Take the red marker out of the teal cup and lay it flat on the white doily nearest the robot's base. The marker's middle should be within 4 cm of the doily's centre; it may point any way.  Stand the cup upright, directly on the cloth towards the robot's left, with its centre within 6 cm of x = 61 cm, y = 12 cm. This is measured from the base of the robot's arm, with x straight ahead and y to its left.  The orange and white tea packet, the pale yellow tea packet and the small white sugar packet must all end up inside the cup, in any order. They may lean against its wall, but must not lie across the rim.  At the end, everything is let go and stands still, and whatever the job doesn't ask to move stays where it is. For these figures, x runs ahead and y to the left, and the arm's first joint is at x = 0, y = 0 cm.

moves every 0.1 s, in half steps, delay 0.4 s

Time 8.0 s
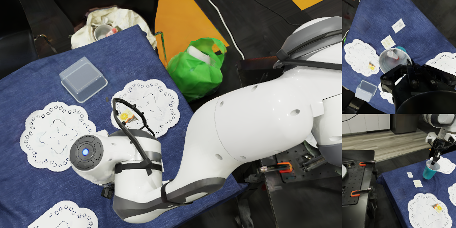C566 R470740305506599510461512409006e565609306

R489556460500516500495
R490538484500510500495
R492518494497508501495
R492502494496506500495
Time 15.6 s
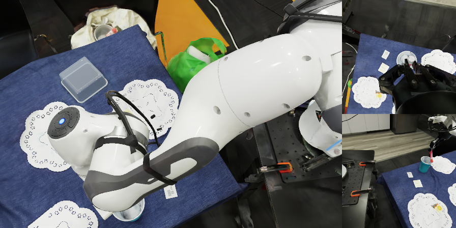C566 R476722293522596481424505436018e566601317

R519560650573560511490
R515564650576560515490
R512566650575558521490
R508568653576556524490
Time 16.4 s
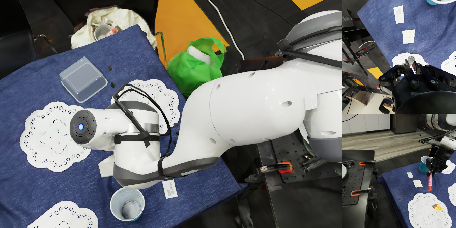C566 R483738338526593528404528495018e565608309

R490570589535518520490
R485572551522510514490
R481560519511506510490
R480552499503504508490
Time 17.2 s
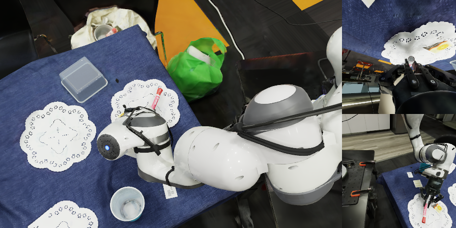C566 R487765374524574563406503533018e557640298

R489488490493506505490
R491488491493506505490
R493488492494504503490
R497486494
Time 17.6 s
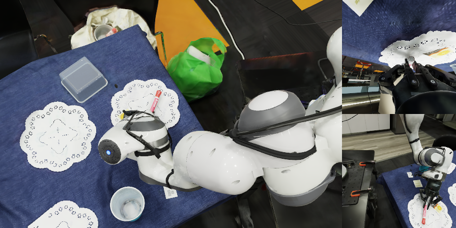C566 R486769374523573564406501533018e556644298

R498488495
R502490496
R505494498
R508498502
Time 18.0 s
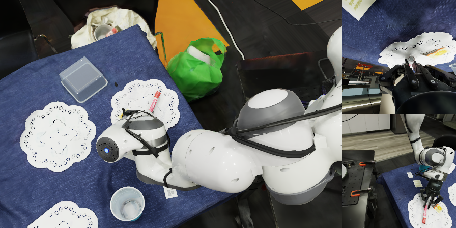C566 R485769373523575562406500535018e555644299

R510500503
R508500502
R504500500
hold
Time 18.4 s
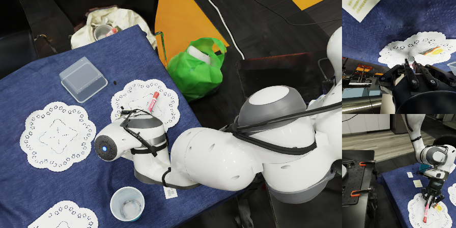C566 R484768373522576561406499535018e555642299

hold
hold
hold
hold
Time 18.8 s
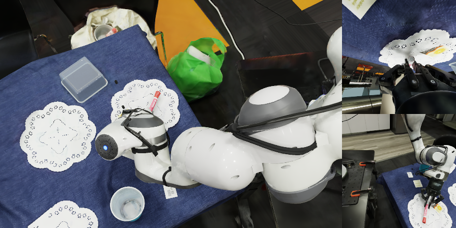C566 R485768373523576561406500535018e555642299

hold
hold
hold
hold
hold
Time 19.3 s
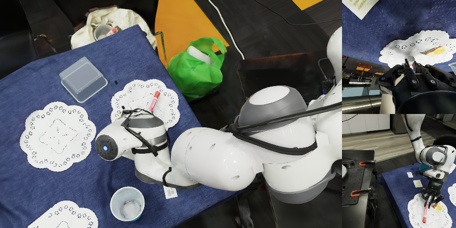C566 R485768373523576561406501535018e555642299

R500508500
R500516500
R500520500
R500522500
R499520502
R498518504
R495516504502500501518
R495516504502500501518
R494516503502500501518
R492512503502500501511
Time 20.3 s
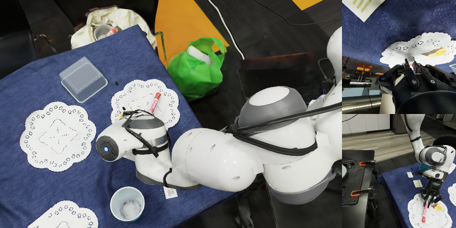C566 R485769372523576561406501535018e555642299

R490510502
R491506500
R493502501
hold
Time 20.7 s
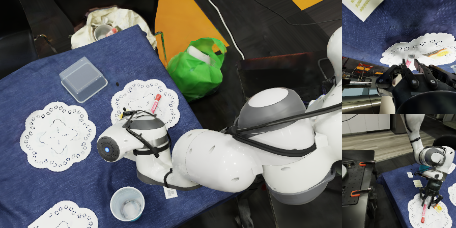C566 R486770373524575561406501535034e555643299

hold
hold
R504498497
R504498497
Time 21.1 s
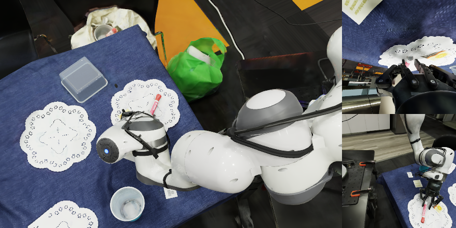C566 R485771373523575562406501534036e555645299

R507460490496498500520
R508422484491496500520
R523412438470486500518
R541412395450476501509
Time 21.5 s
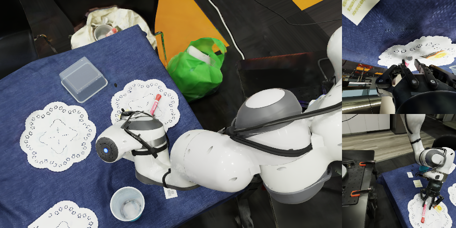C566 R484771373523575562406500535036e555645299

R559434364433468503500
R575458347423462505500
R581476344420456506500
R578486349421452509500
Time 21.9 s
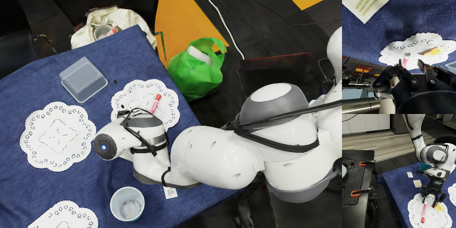C566 R483765369521579558405501533056e556638300

R575492352431450511500
R570496356439448513500
R569506367461452509500
R567516379479458505500
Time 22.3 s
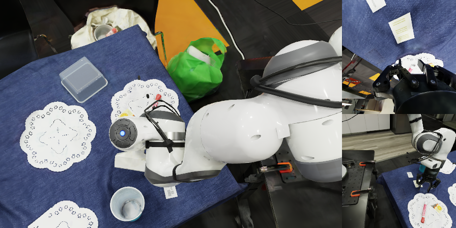C566 R489762347510595530401506514056e561616306

R556538414495468502500
R547558441500476500500
R533566479503484499500
R521568502504490500500
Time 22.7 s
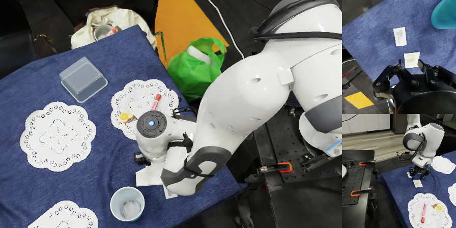C566 R496763324501600501400501490056e561605319

R511554513504492500500
R506536514502494501500
R504522513
R505514512
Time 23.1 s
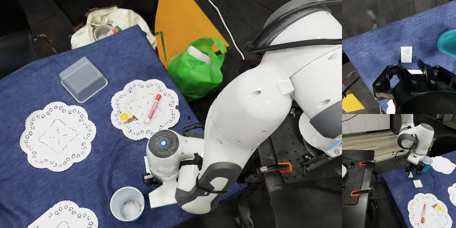C566 R501769312501600499402500480056e560607317

R507512513
R510512512
R511512510
R510508507
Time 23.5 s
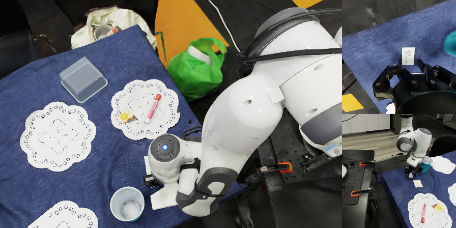C566 R502773312500600499402500480056e558611316

R500500500500500500500
hold
hold
hold
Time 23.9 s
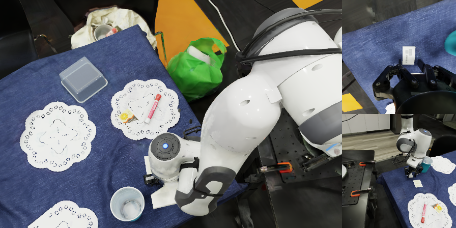C566 R502774313500600499402500478056e557611316

R500500500500500500460
R501500498500500500460
R501502498500500500460
R504504500500500500460
R504506502501500498464
R504506502501500498464
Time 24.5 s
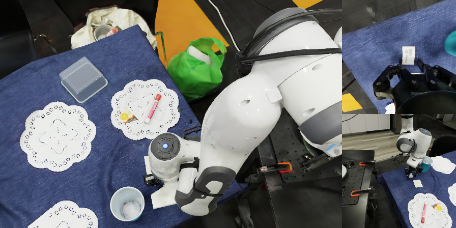C566 R501773313500600499402500478049e558611317

R511460508501500498464
R518414514
R522386514493474496490
R524364510485446494490
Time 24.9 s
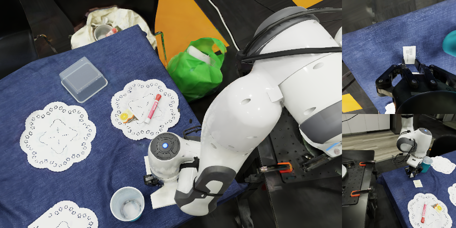C566 R501773313500600499402499478037e558611317

R523366503479424493490
R521378504473414495490
R515394501470410498490
R512408499469408499490
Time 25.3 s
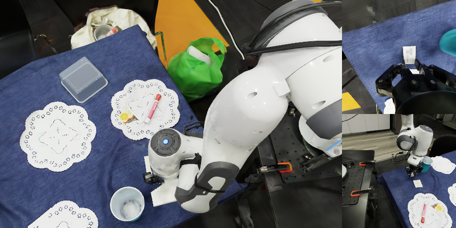C566 R501767314499600498404499473037e560606319

R507418495469408504490
R503426490469406507490
R497432485469408511490
R491436482468408515490
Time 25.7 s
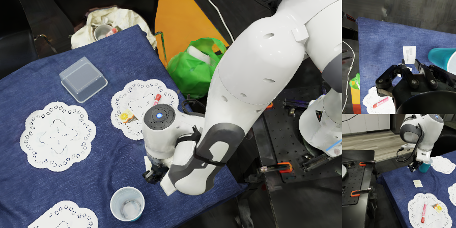C566 R501753313504599485423493436037e565596331

R487440482466410518490
R485442481463412519490
R483446480461414523490
R481450476460414524490
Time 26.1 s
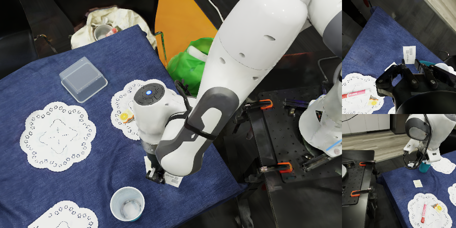C566 R500745311509596472461478411037e566592342

R477456475458416528490
R476462472457418530490
R472466472456420533490
R472468472455422535490
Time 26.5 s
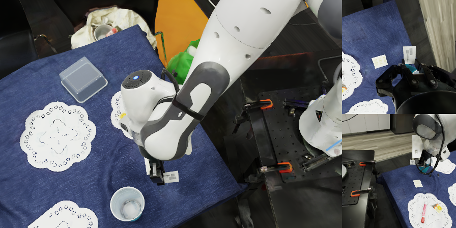C566 R497738308514591460506459409037e566592349

R470470471454424537490
R468472470455426540490
R467472469453428543490
R465474468452428545490
